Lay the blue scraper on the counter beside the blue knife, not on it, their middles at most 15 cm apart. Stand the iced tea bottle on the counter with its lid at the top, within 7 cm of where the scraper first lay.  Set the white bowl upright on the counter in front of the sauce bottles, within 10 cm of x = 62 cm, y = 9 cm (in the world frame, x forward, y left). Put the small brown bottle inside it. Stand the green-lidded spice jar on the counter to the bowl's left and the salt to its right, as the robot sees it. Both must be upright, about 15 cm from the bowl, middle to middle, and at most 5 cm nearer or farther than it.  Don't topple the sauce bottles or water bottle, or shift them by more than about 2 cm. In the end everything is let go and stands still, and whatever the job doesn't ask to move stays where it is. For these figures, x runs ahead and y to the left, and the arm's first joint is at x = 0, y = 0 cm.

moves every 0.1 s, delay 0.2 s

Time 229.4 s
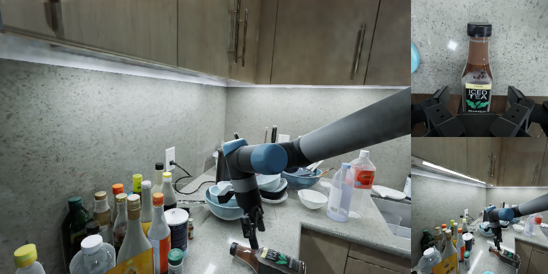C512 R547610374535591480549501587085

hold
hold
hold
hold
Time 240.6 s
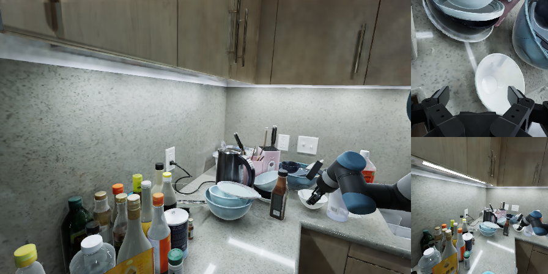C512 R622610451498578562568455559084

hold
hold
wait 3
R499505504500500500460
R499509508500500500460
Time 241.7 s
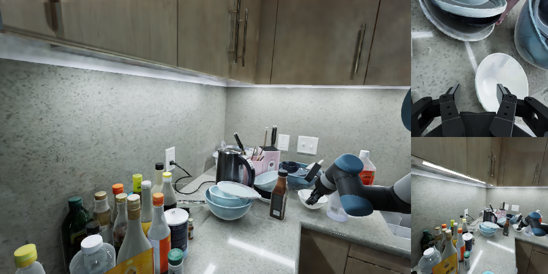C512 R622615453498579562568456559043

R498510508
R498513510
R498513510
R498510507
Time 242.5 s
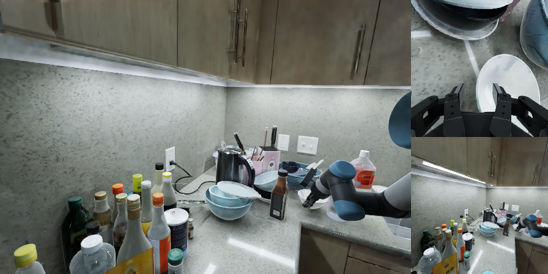C512 R622622459498579562568456559042

R499499501500500500460
R499499500501500500475
R499498500500500500489
R500498500500500500494
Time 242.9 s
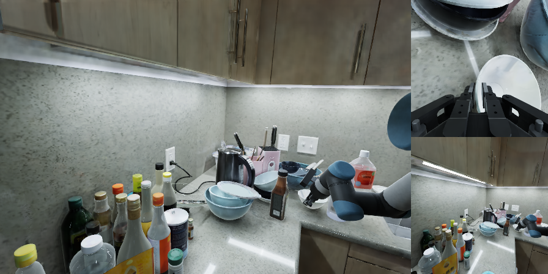C512 R622622459498579562568456559006

R500498500500500500494
R500496500501500500494
R500488500
R500481500
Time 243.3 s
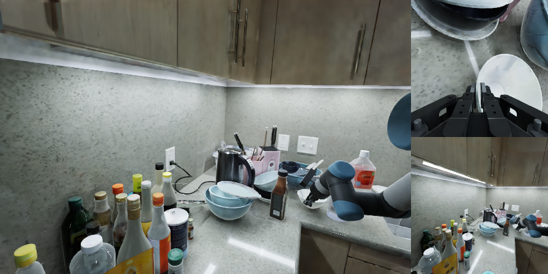C512 R622622459498579562568456559006

R490471486
R479467471500499500494
R472464459500498500494
R472463460501497500494
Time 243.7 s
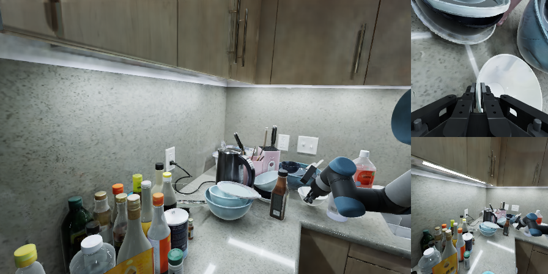C512 R619615454497579561568456559006

R472463460
R471463460501498500494
R471463459501498499494
R472463459
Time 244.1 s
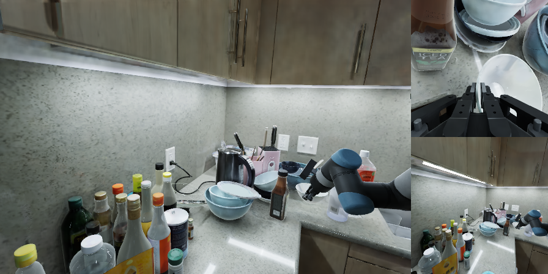C512 R608604440496579561566456561006

R472464459501498500494
R472464459
R472465459501497500494
R471465459
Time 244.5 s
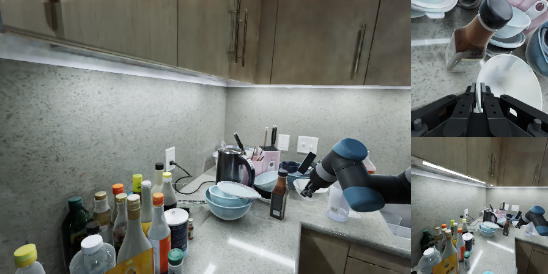C512 R598592425494579561564456563006

R472465459501497500494
R471465458
R482476473
R492488488
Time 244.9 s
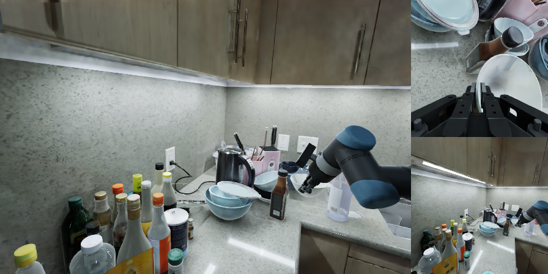C512 R588581410492579561562456564006

R500497499
R500498499
R500498499
R500498500
R500498500
hold
R492504497499496499494
R472519487498487499494
R443538472497475498494
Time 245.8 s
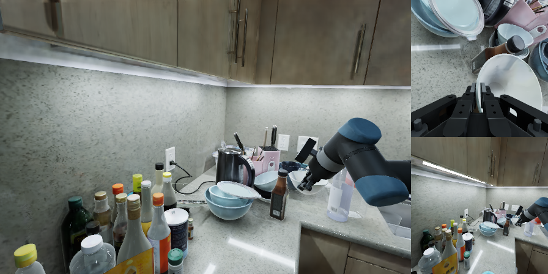C512 R585578407492578562562456565006

R419554454497464499494
R405562437498457499494
R403563423499454500494
R410559415500454501494
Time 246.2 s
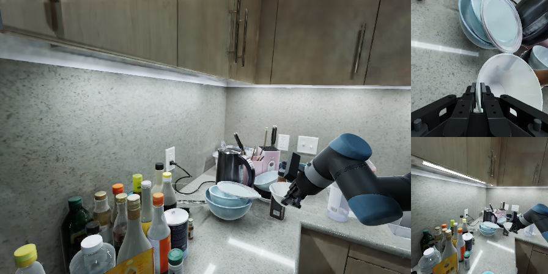C512 R560593393471580552531457585006

R424550416500459502494
R443538428501467503494
R465523452501479502494
R485511477500490501494
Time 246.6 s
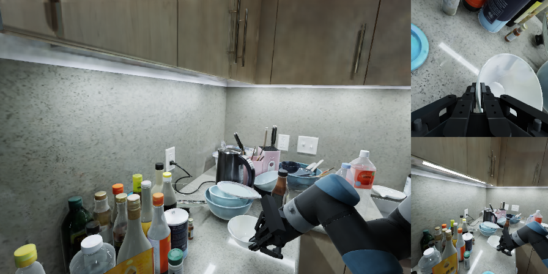C512 R531611365447579531486456589006

R496505493
R499503498
R499502499
R499502499
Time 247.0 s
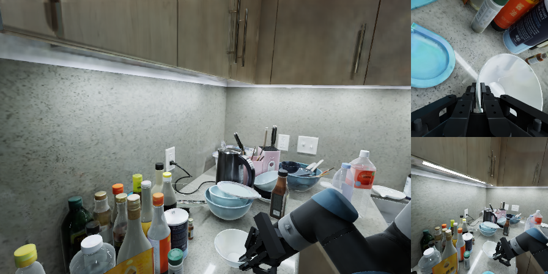C512 R528614359444579526479455587006

hold
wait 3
R500507500
R500512500
R500517500
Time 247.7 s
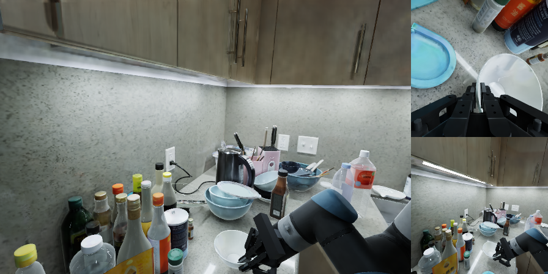C512 R527615359444579526478456587006

R500513501
R500510501
R500506501
R500504501
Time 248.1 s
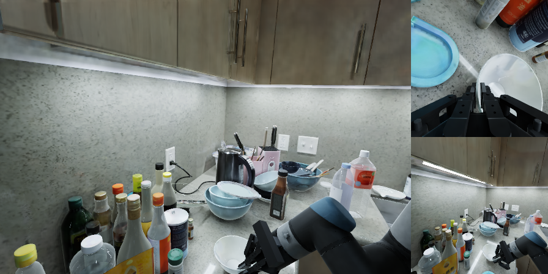C512 R527620359444579526478456587006

hold
R500500501501500500530
R500500500501500500530
R500500500501500500530
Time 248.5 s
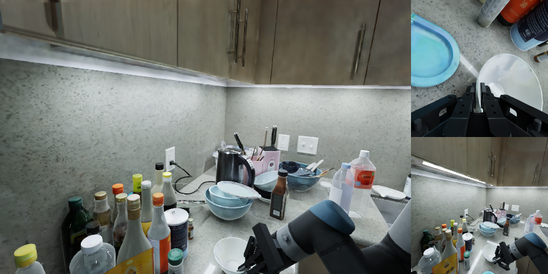C512 R527621359444579526478456587006

R501501500500500500518
R510489495500500500506
R519476491
R506472492495500504517
